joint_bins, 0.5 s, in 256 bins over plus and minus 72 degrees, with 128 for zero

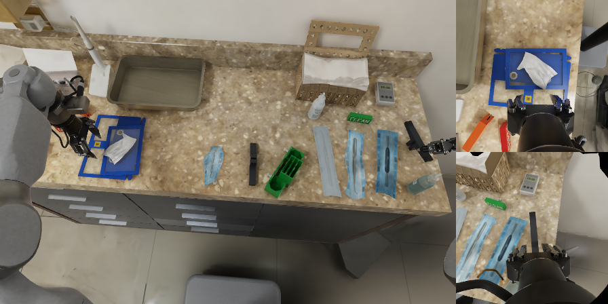R joints -103 -60 9 46 112 -33 -68, 600 -553 59, 33 9 -94, 27 -96 0, 40. L joints 102 56 -38 -52 -64 -10 85, 540 471 29, 0 -9 -100, -99 -11 1, 72. Camera 176 24 821, 43 3 -90, 8 -100 0

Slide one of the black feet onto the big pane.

125 126 124 129 135 131 130 111 128 129 132 126 125 127 125 208
